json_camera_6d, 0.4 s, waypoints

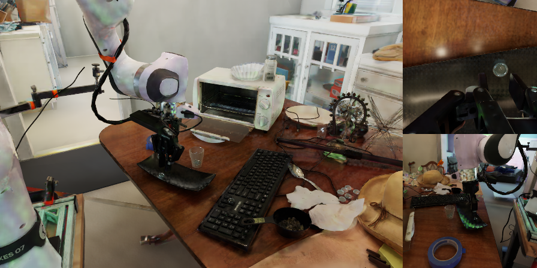R -117 101 870, -13 94 32, -71 -31 63, 30. Camera 542, -1 -89 -46
{"arm": {"position": [-0.117, 0.101, 0.870], "rotation": [-0.692, 0.143, -0.707, -0.710, -0.310, 0.632], "gripper": 0.030}}

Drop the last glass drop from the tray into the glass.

{"arm": {"position": [-0.123, 0.104, 0.874], "rotation": [-0.693, 0.133, -0.708, -0.704, -0.332, 0.627], "gripper": 0.031}}
